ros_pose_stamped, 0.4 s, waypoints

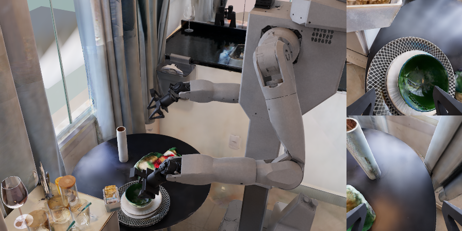R 612 44 214, 67 43 -60, 55 -83 2, 89. L 400 544 194, 65 4 -76, 37 -89 27, 67. Base. Camera -197 1527 1349, 34 -75 -56, -91 -41 0
right_pose: {position: {x: 0.6123, y: 0.0440, z: 0.2143}, orientation: {x: -0.856, y: -0.262, z: -0.430, w: 0.120}}
right_gripper: {position: 0.0889}
left_pose: {position: {x: 0.4001, y: 0.5445, z: 0.1940}, orientation: {x: 0.910, y: 0.229, z: 0.340, w: 0.063}}
left_gripper: {position: 0.0669}
base: {forward: 0.0000, left: 0.0000, turn_left: 0.000}

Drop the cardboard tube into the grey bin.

right_pose: {position: {x: 0.6226, y: 0.1421, z: 0.2243}, orientation: {x: -0.827, y: -0.328, z: -0.423, w: 0.169}}
left_pose: {position: {x: 0.4001, y: 0.5445, z: 0.1940}, orientation: {x: 0.910, y: 0.229, z: 0.340, w: 0.061}}
left_gripper: {position: 0.0688}
